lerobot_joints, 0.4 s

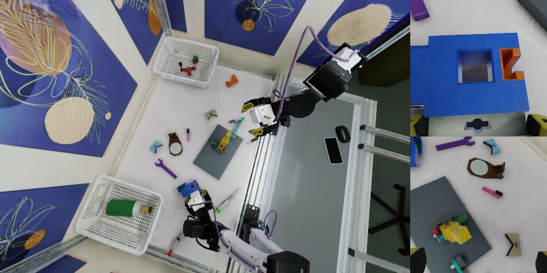R joints 60 67 89 -67 24 3, 205 -100 339, 67 35 -65, 62 -74 25, 70. L joints 7 82 29 -4 37 41, 305 240 42, 51 -54 -67, -71 -70 2, 65. Camera 293 115 847, 8 -22 -97, -95 -31 -1
{"right_j1.pos": 59.9, "right_j2.pos": 66.6, "right_j3.pos": 89.0, "right_j4.pos": -67.4, "right_j5.pos": 24.0, "right_j6.pos": 3.4, "right_grip.pos": 75, "left_j1.pos": 7.5, "left_j2.pos": 81.7, "left_j3.pos": 29.2, "left_j4.pos": -3.7, "left_j5.pos": 37.2, "left_j6.pos": 40.9, "left_grip.pos": 70}

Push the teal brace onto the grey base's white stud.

{"right_j1.pos": 59.9, "right_j2.pos": 66.6, "right_j3.pos": 89.0, "right_j4.pos": -67.4, "right_j5.pos": 24.0, "right_j6.pos": 3.4, "right_grip.pos": 75, "left_j1.pos": 6.8, "left_j2.pos": 80.4, "left_j3.pos": 28.8, "left_j4.pos": -4.4, "left_j5.pos": 39.2, "left_j6.pos": 41.3, "left_grip.pos": 26}
